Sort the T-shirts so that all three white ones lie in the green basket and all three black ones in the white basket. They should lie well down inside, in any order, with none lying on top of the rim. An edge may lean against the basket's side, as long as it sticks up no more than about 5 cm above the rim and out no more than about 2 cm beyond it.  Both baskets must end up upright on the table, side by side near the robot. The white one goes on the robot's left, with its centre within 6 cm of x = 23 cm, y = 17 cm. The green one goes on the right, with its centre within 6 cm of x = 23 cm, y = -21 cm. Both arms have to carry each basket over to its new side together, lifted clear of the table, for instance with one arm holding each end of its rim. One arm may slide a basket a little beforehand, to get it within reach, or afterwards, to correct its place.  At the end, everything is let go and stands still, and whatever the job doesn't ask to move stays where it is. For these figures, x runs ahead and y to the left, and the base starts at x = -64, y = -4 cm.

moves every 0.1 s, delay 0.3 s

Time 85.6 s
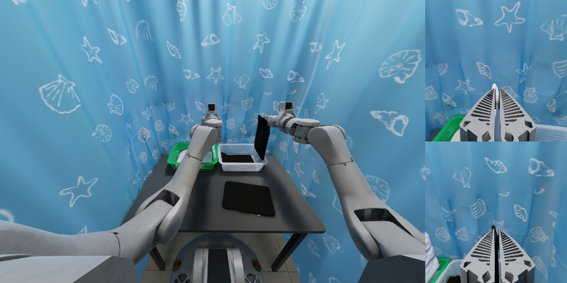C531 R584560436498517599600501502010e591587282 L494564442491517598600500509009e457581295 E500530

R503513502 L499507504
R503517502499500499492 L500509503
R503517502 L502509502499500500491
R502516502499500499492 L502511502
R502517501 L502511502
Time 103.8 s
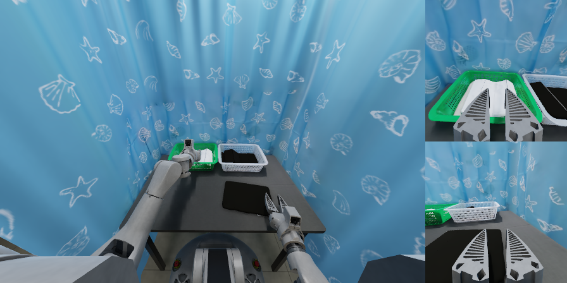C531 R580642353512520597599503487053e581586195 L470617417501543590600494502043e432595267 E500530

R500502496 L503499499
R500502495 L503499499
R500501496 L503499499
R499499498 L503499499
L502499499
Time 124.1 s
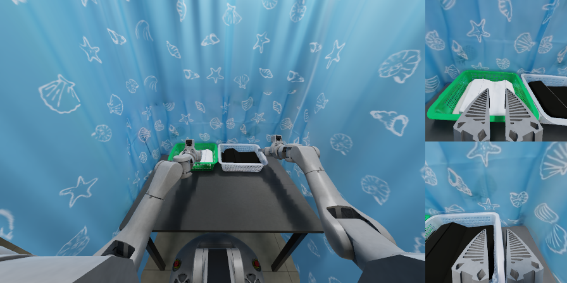C531 R591626437498554584600506499054e579589285 L472616417501543590600493502043e433595267 E500530

R501506500
R501512500
R501515501
R501517500
R501517499
R501517499
R500517499
R500517499
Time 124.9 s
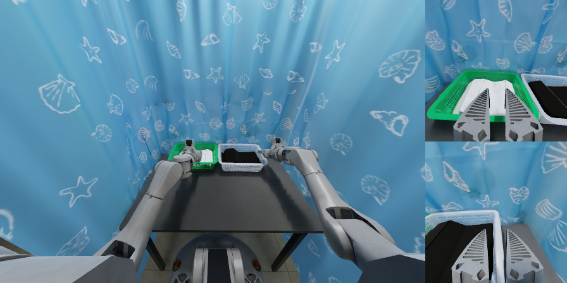C531 R592631437497554584600507499054e579589285 L472616417501543590600493502043e433595267 E500530

R500518499
R501517499
R500511499499499499460 L506501501499501499500
R500505499499499499460 L511502502
R500500500500500499464 L515502503
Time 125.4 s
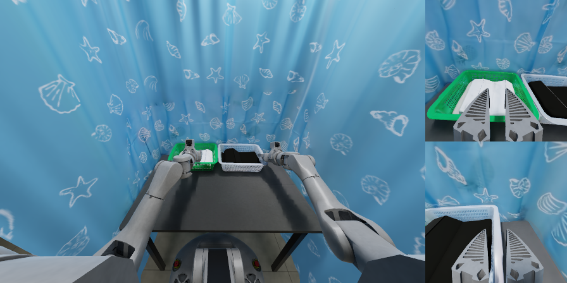C531 R593638437497554584600507499054e578590284 L472616417501543590600493502043e433595267 E500530

R500500500500500499477 L516502503499500500500
R500500500500500499477 L514500505
R500500500500500499477 L515499505
L514500504499500499500
L509498503
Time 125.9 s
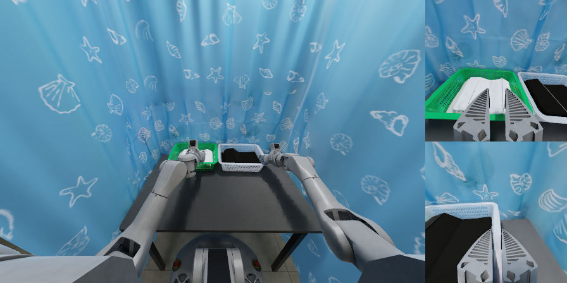C531 R592640437497554584600507499025e578590284 L478619417503545589600493501043e437595269 E500530

L510499503
L513502503
L515501504
L514499504500500500500
L514499504
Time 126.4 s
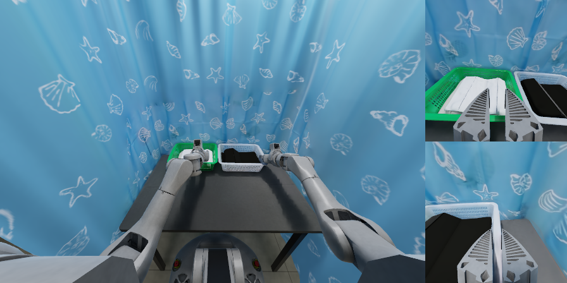C531 R592640437497554584600506499025e578590284 L483620418503546589600492501043e440595272 E500530

L514499505499500500500
L515499505
L510498503
R502500498 L510500503500500499500
R505500496 L511500504
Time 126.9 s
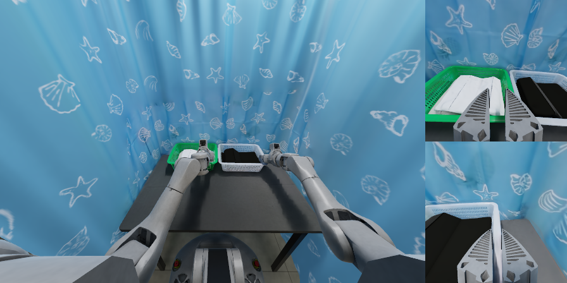C531 R592640437498554584600506499025e578590284 L491621420503548588600492501043e444594275 E500530

R507500494 L514499504499500500500
R508500493 L514499504
R508500493 L516499504
R507500493 L515500504500500499500
R507500493 L514499505
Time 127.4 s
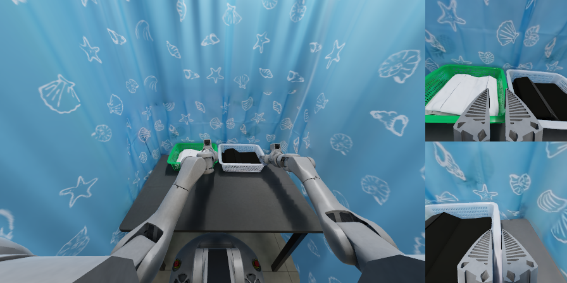C531 R594640436498554584600505499025e579590283 L497622421504549587600491500043e448593277 E500530

R505500495 L509498504500500499500
R505500495 L510498504
R506500494 L512499504499500500500
R507500494 L515500504
R507500494 L515499504
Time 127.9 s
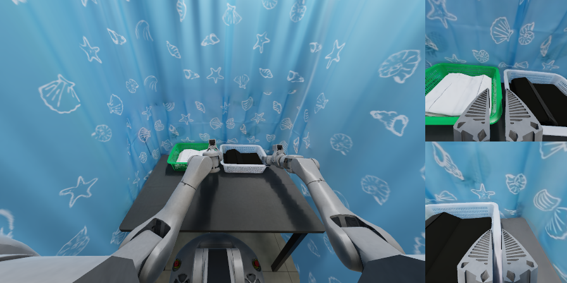C531 R596640433498554584600505499025e581591281 L503624422505550586600490500043e453592280 E500530

R507500493 L515499504500500499500
R507500493 L514499505
R507500493 L515499505500500500500
R505500495 L510498504e500493510
R505500495 L510497504500500500500e499493510
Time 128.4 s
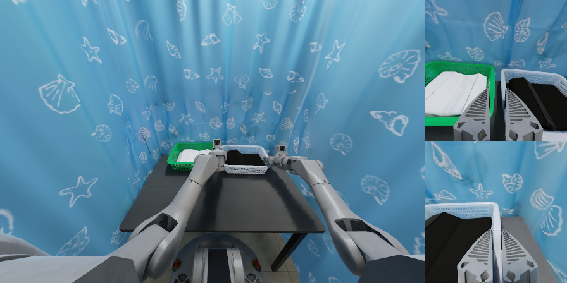C531 R599640431498554584600505499025e582592279 L510625423505552585599490500043e456590283 E500530

R506500494 L508498505
R507500493 L513499505499500499500
R507500493 L516499504
R507500493 L516499504
R507500493 L516499504
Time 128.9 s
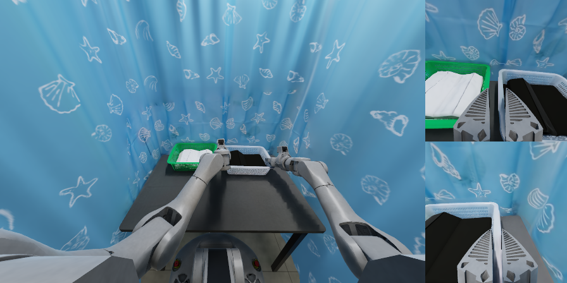C531 R602640429498554584600505499025e584593276 L516626424506553584600490499043e459587287 E500530

R507500493 L515499505500500500500e504490512
R505500495 L510497504e500491511
R503500497 L501501505
R502500499 L498508503
L499511501
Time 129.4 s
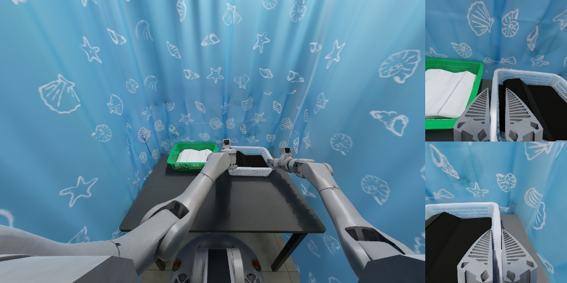C531 R604640426498554584600505499025e585593274 L524628425507554584599489499043e462584290 E500530

L499510501
L499510501
L499509501
L499506501e495498504
L499506500e494498504
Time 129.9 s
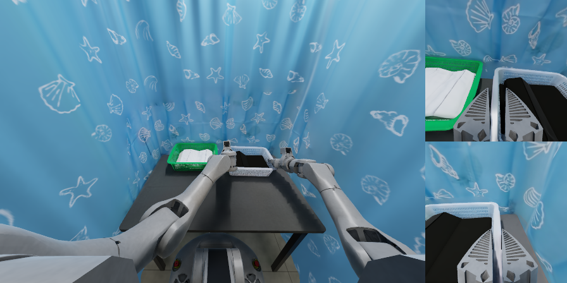C531 R605640426498554584600506499025e586593274 L524632426506554584599489499043e461583292 E500530

L496504503
L497504503
L500503502
L500502502
L500502502
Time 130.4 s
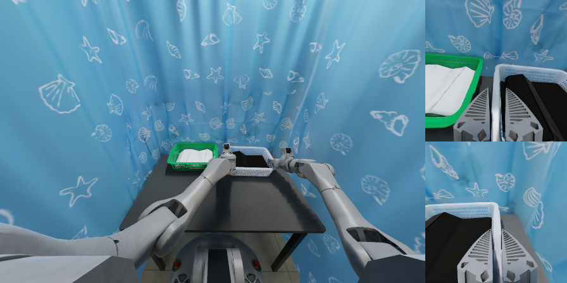C531 R605640426497554584600506499025e586593274 L523636426506554584599490499043e460583292 E500530

L500502502
L500502502
L500502502
L500502502e496497504
L501502501e496497505
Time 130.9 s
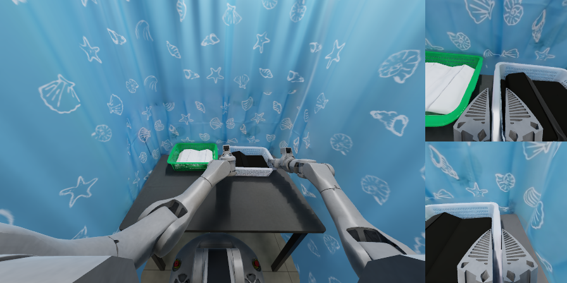C531 R605640426497554584600506499025e586593274 L523638426506554584599489499044e460582292 E500530

L497502503
L497502503
L499501502
L500499502500500499460
L500498502500500499460
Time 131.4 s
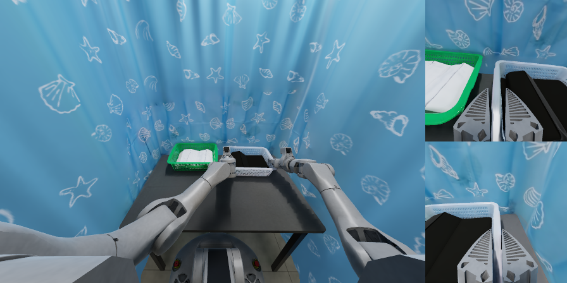C531 R605640426497554584600506499025e586593274 L524641426506554584599490499044e459582293 E500530

L499498502500500500475
L499498502500500500475
L499498502500500500475
L499498501
L499498501
hold
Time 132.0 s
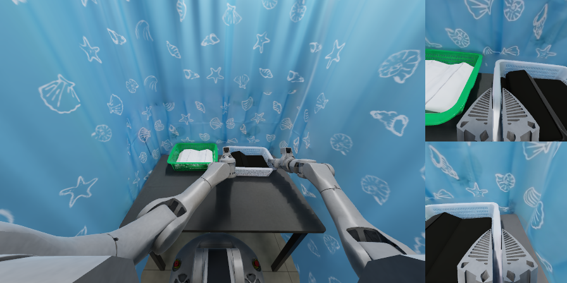C531 R605640426497554584600506499025e586593274 L524641426507555584599489499026e459582294 E500530

hold
R500494499 L500493500
R500488498 L500487498
R500484497 L500483498
R500485496 L500485497
R500486496 L500486496
R500485496 L500485496
R500485496 L500485496
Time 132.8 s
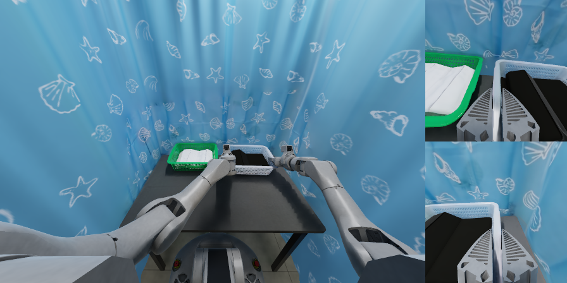C531 R604636425497554584600506499025e586593274 L524636426507555584599490499026e459582293 E500530

R500490497 L500490497
R500494493 L500494493
R500496488 L500496488
R499496485 L499496485
R499497485 L499497484
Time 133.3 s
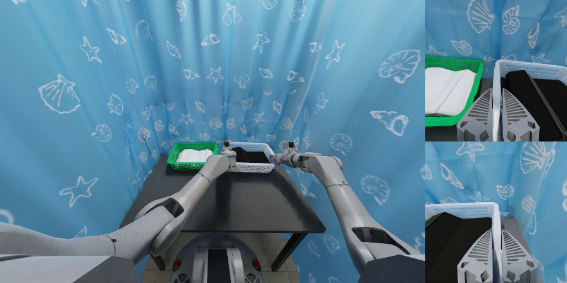C531 R604629424497554584600506499025e587593273 L523630424506554584599490499026e458583292 E500530

R499497485 L499497484e503513483
R500497484 L499498484e504513481
R500496484 L500498483
R500498490 L500499488
R500499490500499499490 L499500489
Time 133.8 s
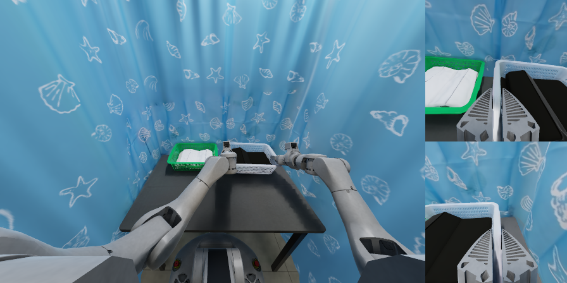C531 R604627417497554584600506500025e588595268 L523627417507554584599489499026e457587287 E500530

R500500487 L499501486
R500500484 L499501483e505510481
R499501484 L498502483e506511480
R499500484 L499502482
R500500484 L499502483500499500490
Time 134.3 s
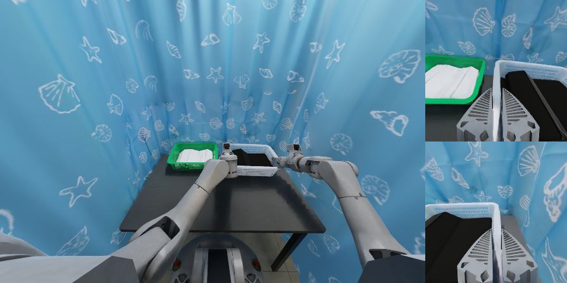C531 R603626412496554584600506501025e589596264 L523626412507554584599489499026e457590282 E500530

R500500484 L499502483
R499500488 L499502487
R499500488 L498501487e506507483
R498499486 L498501485e507507481
R499500484 L498502482
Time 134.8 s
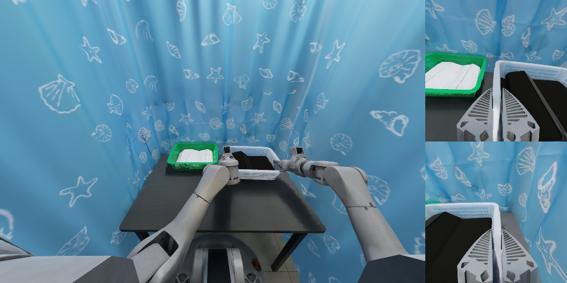C531 R603626405497554584600505501025e589597257 L522626404506554584599489500026e459594274 E500530

R499499484 L498502483
R499499485 L498502483
R498500485e505500483 L497502483
R498500485e506499482 L497502483e507506479
R500498488 L499501486e509504481
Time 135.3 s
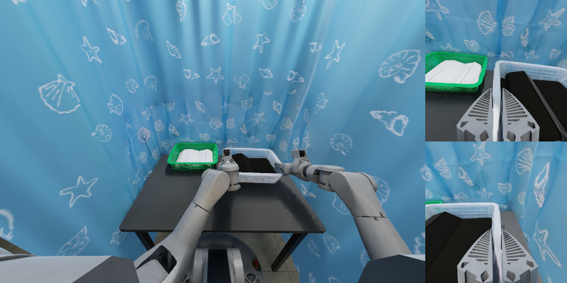C531 R602626398496554584600505501025e588598251 L521626398506554584599489500026e460597267 E500530

R499497489 L498503485
R497497488 L496502485
R496498486 L495502484
R496499486 L495502483500499500490
R495499486500499500490 L494502483e503503480
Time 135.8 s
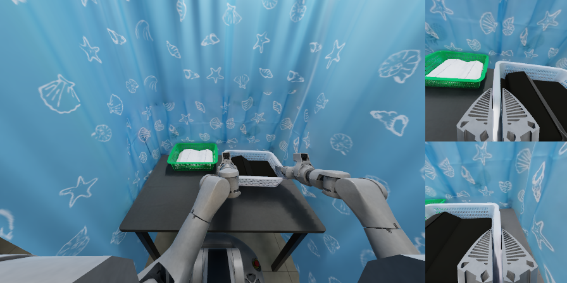C531 R601626392496555584600506501025e590598245 L520626391506554584599489500026e461599260 E500530

R495498486 L494502484e504503480
R495498486 L494502484
R496499489 L495502488
R493499491 L492502489
R490499491 L489501489
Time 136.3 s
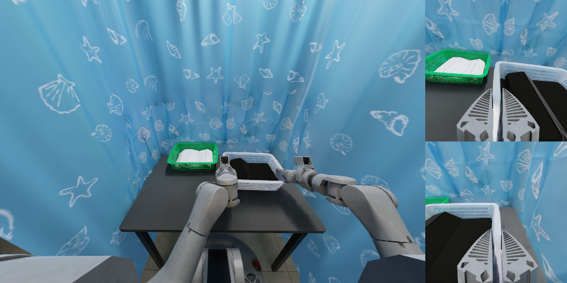C531 R598626385496555584600506502025e589599238 L518626384506554584599488500025e460601251 E500530

R489499490e498499486 L487502488
R489499490e499499486 L487503488e499501483
R489498490 L487503488e500501483
R489498491 L487503488
R488498491 L487502488
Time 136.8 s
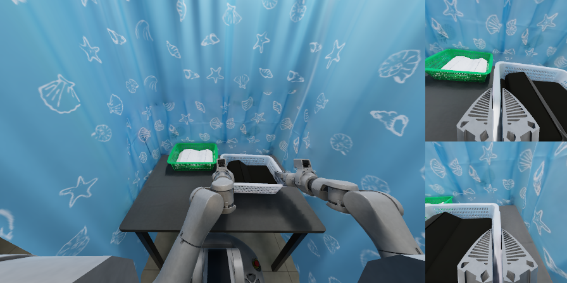C531 R594627380495555583600506502025e587599233 L514626379506553584599489500025e458602246 E500530

R492497493 L490502491
R491498495 L489502494
R488498497 L486503495
R485498497 L484502495
R485498497e498499493 L484502494e497500490
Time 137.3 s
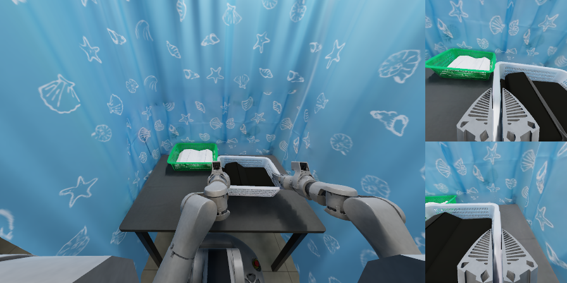C531 R589626376495555583600506502025e585599228 L508626375506553584599488500025e456602240 E500530

R486498496e499499492 L484503494e497500490
R486497497 L484502494
R486497497 L484502495
R490498498 L488502495
R490498499 L488502496
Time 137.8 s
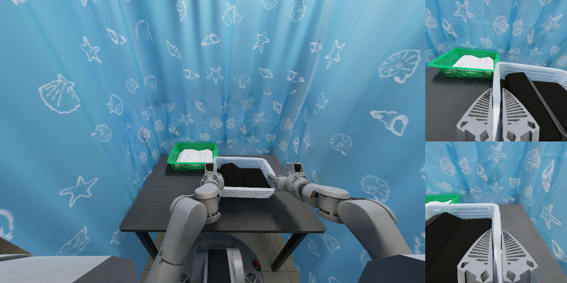C531 R581627374495555583600506502024e583599226 L501626373506553584599488500025e453602236 E500530

R488497500 L486502498
R487497500 L485502498
R486497501 L484502498
R486497501 L484502498
R486496501e499500499 L484501499
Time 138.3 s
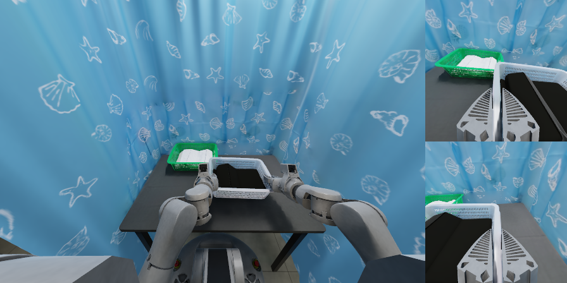C531 R576627373495555583600506502024e580599225 L495626372506554584599488500025e449602233 E500530

R486496501e500500499 L484501499
R490495502 L488501499
R489496502 L488501499
R487496502 L485501499
R486495502 L484501499
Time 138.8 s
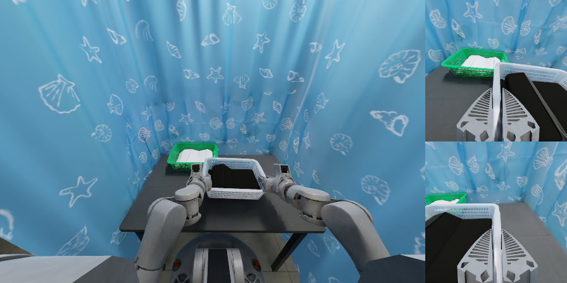C531 R569628373495555583600506502024e578600225 L488627372506554584599489500025e445602231 E500530

R486495502 L484501499
R486496502 L484501498
R485496502 L484501498
R486496502 L484501498
R490496502e500500500 L488501499
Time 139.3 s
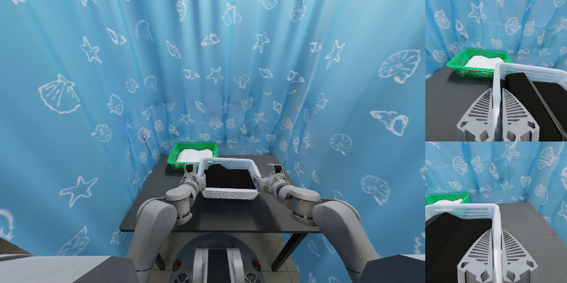C531 R562628373495555583600506502024e575600225 L481627372506554584599489500025e442601229 E500530

R491496501e501500500 L489502499
R489496502 L487501499
R486496502 L484501498e487497498
R485496502 L483501498e486497498
R486496502 L484501499
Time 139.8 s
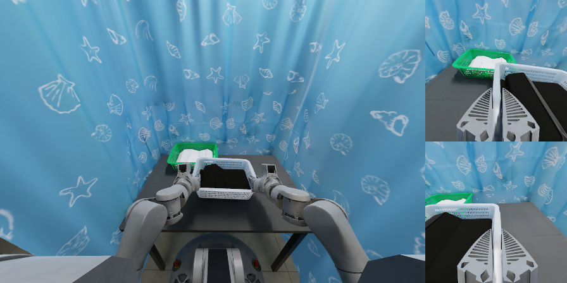C531 R555628372495555583600506502024e573601226 L475627372506554584599488500025e438600228 E500530

R487496503 L485501499
R486496503 L485501499
R490496502 L488502499
R490496502 L488502499
R488496502 L486501499
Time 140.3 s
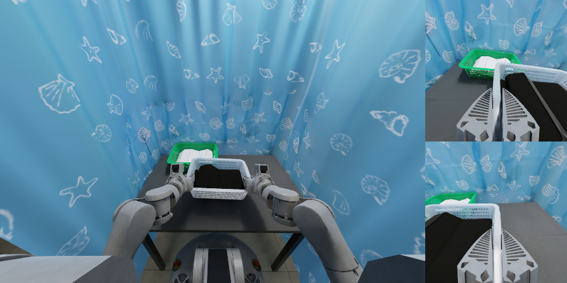C531 R548628372495555583600506502024e570601227 L467627372506554584599489501025e433599226 E500530

R486496503e498500502 L484501499
R486496503e498501502 L484501499
R487496503 L485501499
R487496502 L485502499e487495498
R487496502 L485502498e486494498
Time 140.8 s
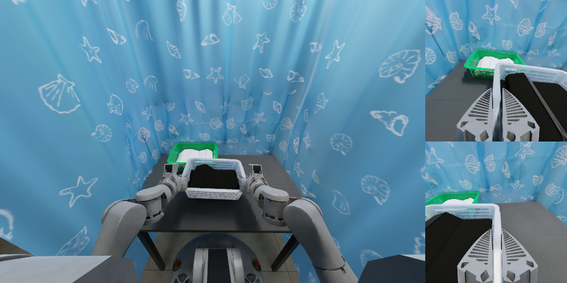C531 R541628372495555583600506502024e567601227 L460627372506554584599489501025e429597224 E500530

R490496503 L488501499
R490496503 L488501499
R489495503 L487502499
R487496502 L485502499
R487495503 L485502499
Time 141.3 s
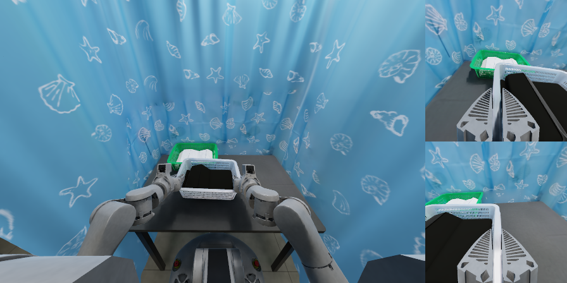C531 R534628372495555583600506502024e564601229 L453627371505554584599489501025e424595222 E500530

R487496503 L485502499
R487495503 L485502500
R487495503e485498498 L485502500499499500490
R490495503e486498497 L488501499
R489497501 L488502499e489494497
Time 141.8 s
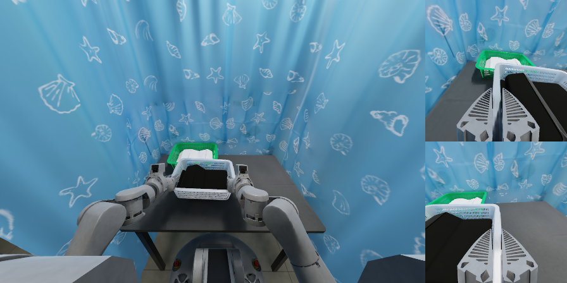C531 R527628372495555583600505502024e560601229 L446627371506554584599489501025e421593221 E500530

R487497501 L486502499e487492496
R485497502 L483501500
R485496502 L483501500
R485496502e485497497 L484501500
R485496502e484496497 L484501500
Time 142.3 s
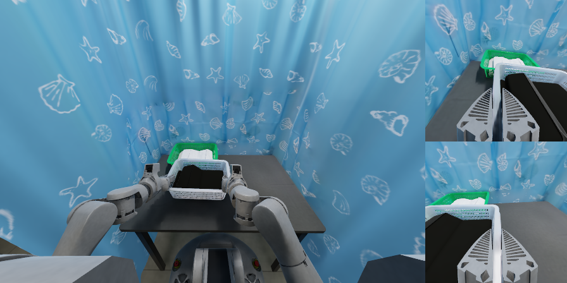C531 R521628372496555583600505502024e555601229 L440628371505555584599489501025e417591220 E500530

R485497501 L484502499
R489497500 L488503499
R489496502 L487502500
R487497502 L485502500
R485497502e486495497 L483502500
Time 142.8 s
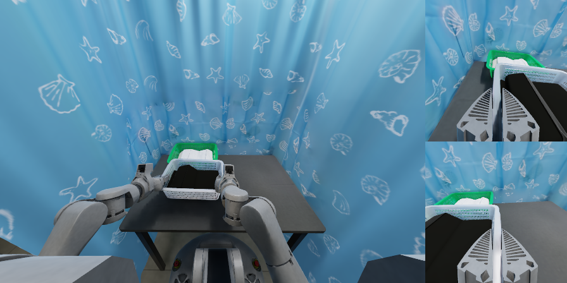C531 R514629372496555583600505502024e549599229 L433628371505555584599489501025e414589219 E500530

R485497502e485495496 L483502500
R485498501 L484503499
R486498501 L484503499
R485497502 L484502500
R489496502 L488502500
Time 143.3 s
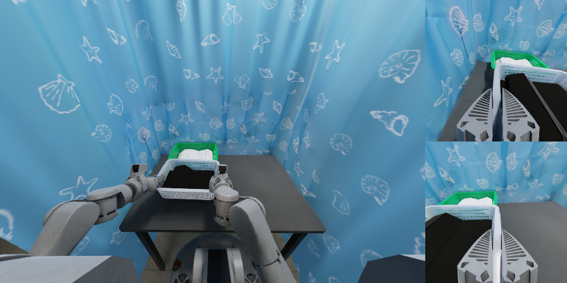C531 R507629372495555583600505502024e544598229 L426628371505555584599489501025e412587218 E500530

R493501502 L491507500
R495506502 L493512500
R494509502 L493515499
R494509502 L493515499
R495510502 L493516499
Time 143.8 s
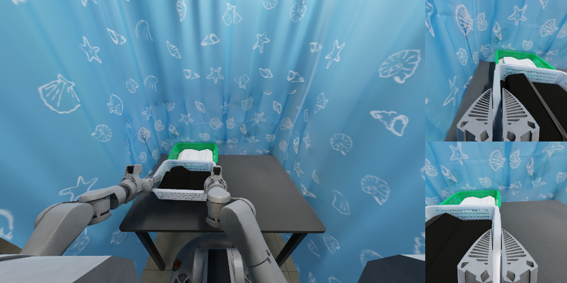C531 R501631372496555583600505502024e542597229 L421630371505555584599489501025e410585217 E500530

R495510502 L493516499
R494511501e498498496 L493517498
R496510500e498498495 L494516497
R498510499 L496515497
R499506499500499500518 L498511497500499501518
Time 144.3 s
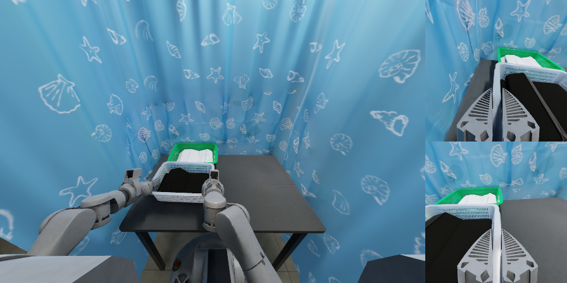C531 R499637372496555584600506501024e542597229 L418636371505554584599488501025e409584216 E500530

R500503499500499500518 L498507497500499501518
R500500499500500500517 L499504497499500500517
L501504498
L501504497
L501503498
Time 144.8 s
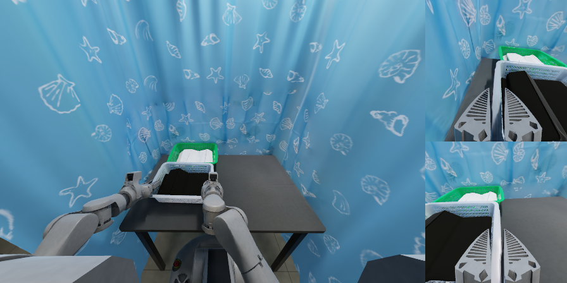C531 R498640372495554584600505502038e542597228 L417640371504553584599489502040e409584215 E500530

L502502499
R500493500 L501496499
R500493500e503501501 L501495499e502501499
R500490500 L499489500
R498486500 L499486501
R497488501e501501502 L499489502e500500500
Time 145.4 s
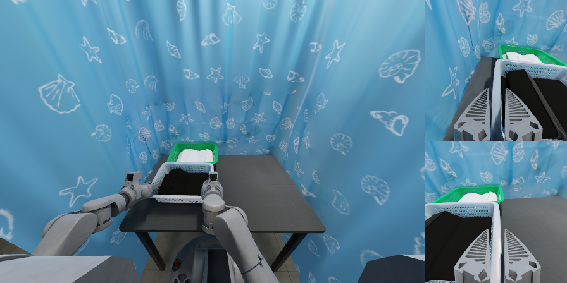C531 R498639372496555584600505502040e542597228 L417640370505555584599489501041e409584215 E500530

R496488501 L500489501
R498486501 L499486501
R497489501 L499489501
R496494500e501501501 L500495501e500500500
R496491500 L500492501
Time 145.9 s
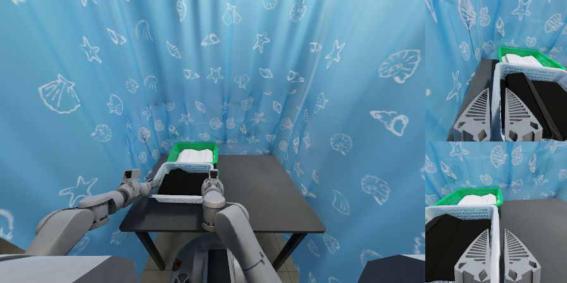C531 R499635372496555584600505501040e542597229 L417635370505555584599489501041e409584215 E500530

R498485501 L499486501
R497488501e500500503 L499488501e500500501
R496488501 L500489501
R497485500 L499486501
R497488500e499500502 L499489501e500500501
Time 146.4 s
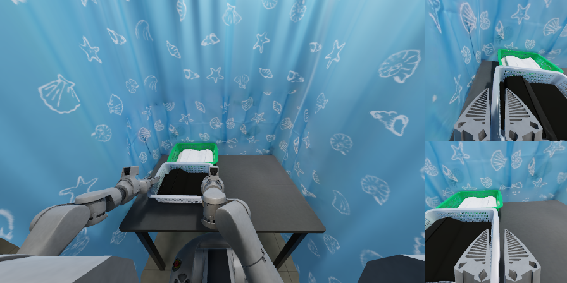C531 R499630372496555584600505501040e541597230 L417631370505555584599489501041e409584216 E500530

R496488501 L499489501
R497491501 L499492501
R497494501 L499494501
R497497500 L500497501
R497498500 L499498501
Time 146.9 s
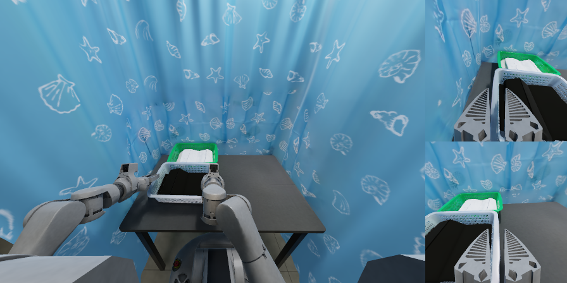C531 R499626372496555584600505501040e540597231 L417627370505555584599489501041e409584217 E500530

R497498500
R497498500
R498498500
hold
hold
R500500506 L501500506
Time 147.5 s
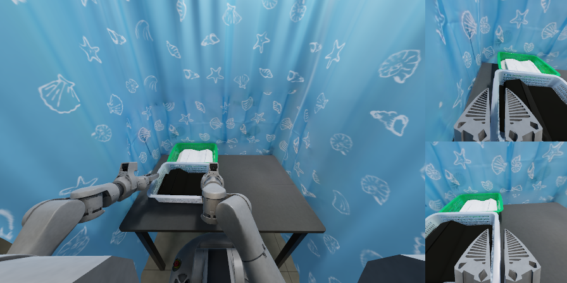C531 R498625372496555584600505502040e540597232 L417626371505554584599489501041e409585217 E500530

R501500512 L501500512
R502501515500500501500 L502500515
R502500516 L501499515
R502500516e492497509 L501500515
R502500516e491497509 L501500516
R503501515 L501500516
